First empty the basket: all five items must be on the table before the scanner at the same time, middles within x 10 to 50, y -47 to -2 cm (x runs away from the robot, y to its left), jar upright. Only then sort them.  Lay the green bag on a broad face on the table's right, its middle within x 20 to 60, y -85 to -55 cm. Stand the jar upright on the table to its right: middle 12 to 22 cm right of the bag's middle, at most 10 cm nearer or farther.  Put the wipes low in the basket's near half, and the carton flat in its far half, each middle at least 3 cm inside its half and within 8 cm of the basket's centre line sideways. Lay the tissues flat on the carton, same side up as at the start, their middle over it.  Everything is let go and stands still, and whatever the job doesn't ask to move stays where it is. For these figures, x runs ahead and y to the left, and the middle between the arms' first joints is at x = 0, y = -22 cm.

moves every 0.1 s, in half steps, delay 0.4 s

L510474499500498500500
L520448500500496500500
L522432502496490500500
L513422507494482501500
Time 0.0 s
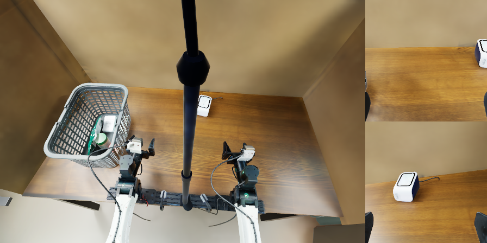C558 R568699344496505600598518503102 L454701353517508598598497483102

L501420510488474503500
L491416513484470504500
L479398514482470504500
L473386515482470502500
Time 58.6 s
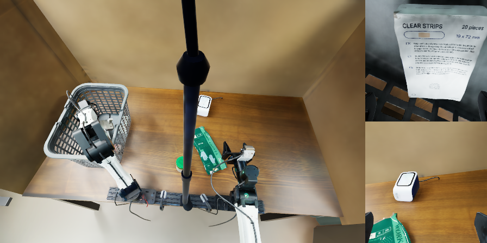C558 R568699344496505600598518503102 L376729370469595507541520411091

L525560488485504493500
L525560488487504493495
L525560488487504491495
L527558485485504491494
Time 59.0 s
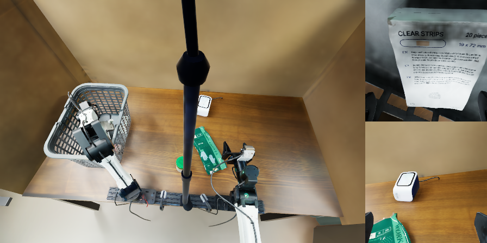C558 R568699344496505600598518503102 L376731371469595507541520411091

L525558486485504491494
L525556486485504491494
L525556486487504491494
L523546488489502493494
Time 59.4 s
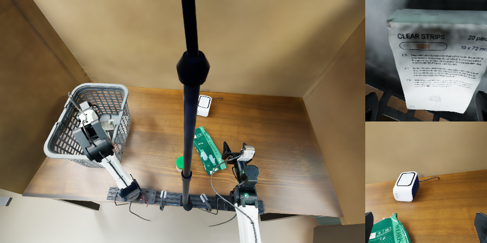C558 R568699344496505600598518503102 L376732371469595507541520411086

L514526495494502497494
L504506502498500500494
L500502500500500500494
L500502498500498500494
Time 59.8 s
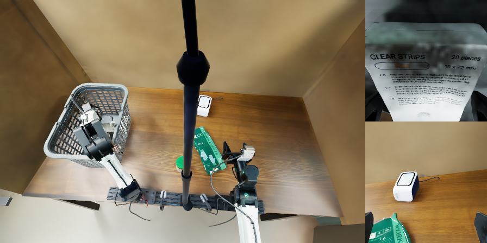C558 R568699344496505600598518503102 L378737369472596503541515410078

L500502498500498500494
L500502498500498500494
L500502498500500500494
L500502498500500500494
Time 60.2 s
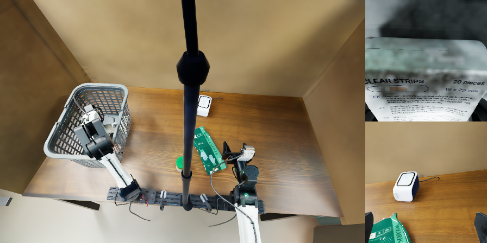C558 R568699344496505600598518503102 L379739369473596502540513409069

L500502498500500500495
L500502498500498500495
L495478507502500502507
L489454513506500503500
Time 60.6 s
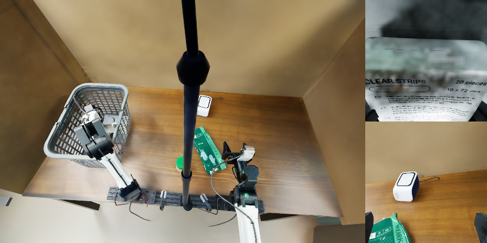C558 R568699344496505600598518503102 L379739369473596502540513409064

L491434511506500503500
L491414511509500505500
L489392515513500507500
L490374517515500511500
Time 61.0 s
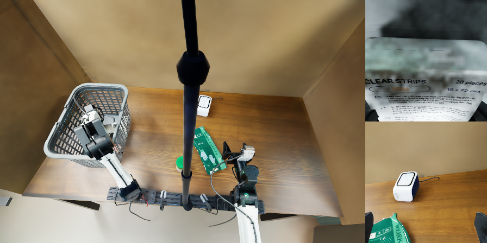C558 R568699344496505600598518503102 L379739369473596502540513409064

L494356519519500510500
L502352516519500510500
L508346517521500508500
L512340519523502506500
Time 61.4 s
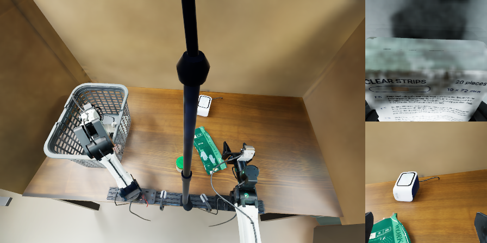C558 R568699344496505600598518503102 L380734367475597497540508409064

L516332523529504505500
L518324522532504503500
L534320523536508501500
L548320524538510500500
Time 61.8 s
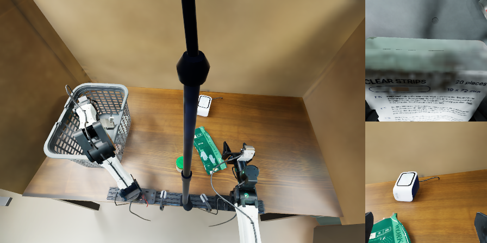C558 R568699344496505600598518503102 L382718366475597498540508409064

L542366520532508501500
L560374518534510503500
L579374511530510501500
L605368510532512501500
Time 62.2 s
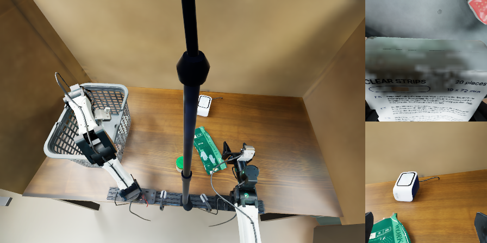C558 R568699344496505600598518503102 L385697367476597506538515409064

L616368511536510503500
L611396504532506503500
L600420500528504501500
L588440496522500502500
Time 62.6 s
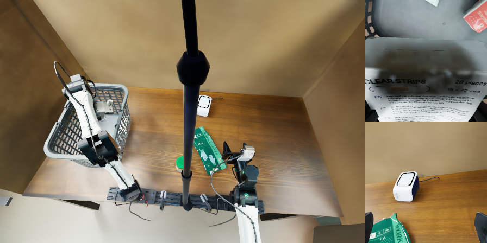C558 R568699344496505600598518503102 L394683370477596515532522408064

L586452492518498502500
L585458488516498502500
L583464486514498503500
L579470486513496505500
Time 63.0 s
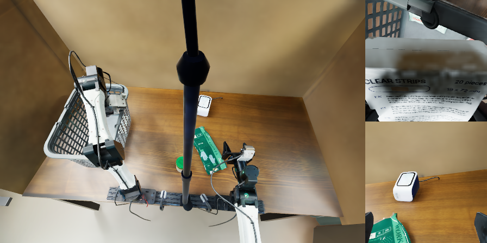C558 R568699344496505600598518503102 L413671373478593528524533409064

L577474487513494505500
L575478489510494503500
L568494492508492503500
L562510498504492502500
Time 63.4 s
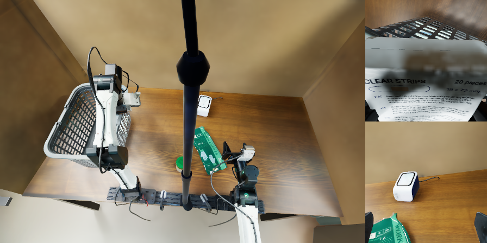C558 R568699344496505600598518503102 L428669375478592533519537409064

L557526503500492502500
L547540512496492500500
L542556516492492501500
L536562517490492501500
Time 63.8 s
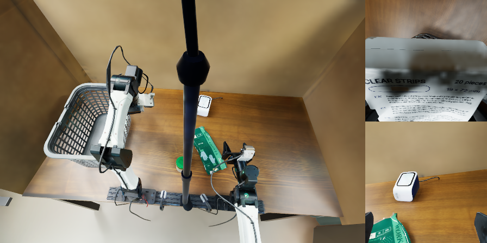C558 R568699344496505600598518503102 L443670376477591535516539409064

L534564517490494499500
L534564517490494499500
L532564515488494497500
L536566517488496497500
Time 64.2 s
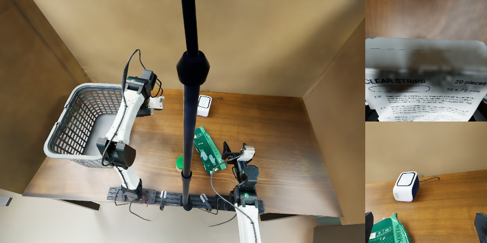C558 R568699344496505600598518503102 L452679378476592530517534407064

L538568518487496495500
L540564518487496495500
L540566518487496493500
L540564522489496493500
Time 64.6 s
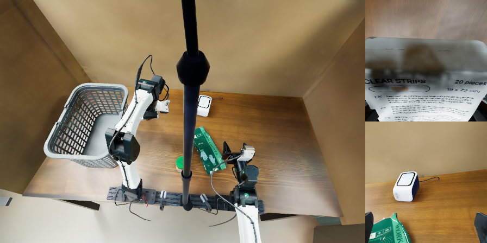C558 R568699344496505600598518503102 L457691381474594521518526405064

L540560522491498493500
L540562520489498493500
L540560522489498493500
L540560524491496493500
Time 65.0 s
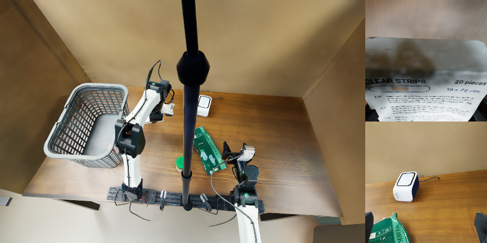C558 R568699344496505600598518503102 L462705384473596512519518403064

L541560526493496493500
L536558523495498492500
L534558521495498492500
L528532515499498492500
